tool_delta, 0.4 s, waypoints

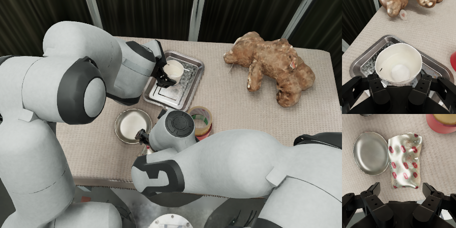R -37 975 290, -21 97 11, 87 24 -43, 85. L 16 999 589, 62 77 17, 27 0 -96, 66. Camera 1069, 2 92 39, 100 -2 0

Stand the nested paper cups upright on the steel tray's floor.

R499500500500500499500 L490500513500500500519
